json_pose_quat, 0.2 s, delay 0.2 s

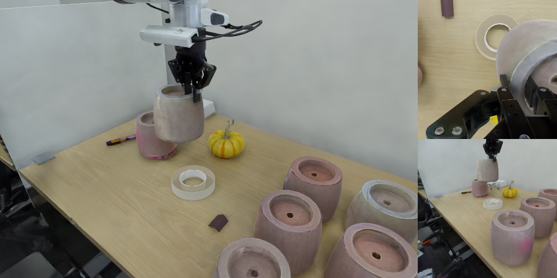R 581 54 283, -2 -3 -100, -2 100 -3, 23. Camera 76 -368 556, 69 50 -52, 59 -81 0
{"arm": {"position": [0.581, 0.054, 0.283], "rotation": [0.012, 0.008, -1.000, 0.013], "gripper": 0.023}}

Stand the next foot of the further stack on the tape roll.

{"arm": {"position": [0.560, -0.002, 0.255], "rotation": [0.000, 0.005, -1.000, 0.001], "gripper": 0.000}}
